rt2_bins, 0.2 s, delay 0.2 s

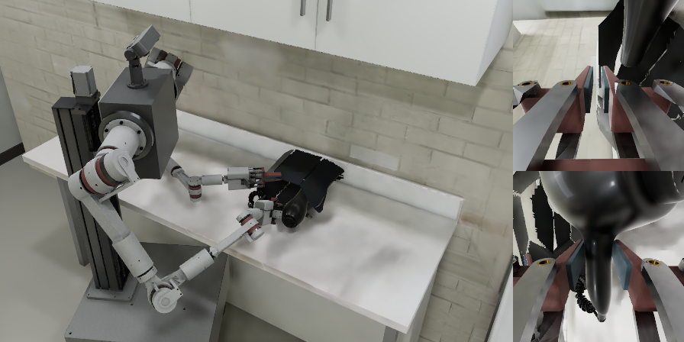R 461 44 58, 31 79 -52, -8 -53 -85, 32. L 447 146 140, 98 18 1, 1 3 -100, 9. Camera 539 -1497 1290, -9 82 -56, 99 10 0

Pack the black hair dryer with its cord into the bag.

0 130 134 128 129 132 121 255 128 128 128 128 128 128 249
